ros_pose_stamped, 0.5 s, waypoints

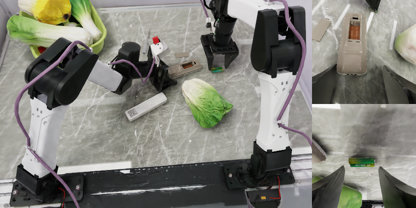R 403 -264 28, -2 0 -100, 8 -100 0, 61. L 378 -84 23, 25 -93 -26, -95 -29 13, 79. Camera -130 9 715, 48 -4 -87, -8 -100 0
right_pose: {position: {x: 0.4034, y: -0.2637, z: 0.0276}, orientation: {x: 0.999, y: 0.038, z: -0.010, w: 0.001}}
right_gripper: {position: 0.0606}
left_pose: {position: {x: 0.3779, y: -0.0841, z: 0.0234}, orientation: {x: 0.663, y: -0.438, z: 0.456, w: 0.401}}
left_gripper: {position: 0.0792}

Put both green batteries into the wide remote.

right_pose: {position: {x: 0.4050, y: -0.2637, z: 0.0203}, orientation: {x: 0.999, y: 0.038, z: -0.018, w: 0.000}}
right_gripper: {position: 0.0595}
left_pose: {position: {x: 0.3973, y: -0.0884, z: 0.0380}, orientation: {x: 0.642, y: -0.470, z: 0.483, w: 0.366}}
left_gripper: {position: 0.0799}
